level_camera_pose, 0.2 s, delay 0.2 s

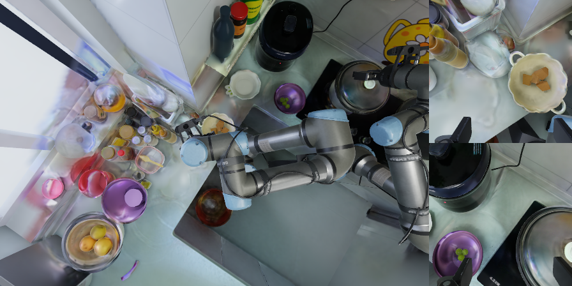R 597 774 353, -4 88 47, 100 0 9, 88. L -67 855 94, -3 97 25, 90 -8 42, 88. Camera 1202, 0 100 10, 100 0 0
R649694338496588547600500509088 L483714274497597525590492542088

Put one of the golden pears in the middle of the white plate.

L462720248497599515576492565088
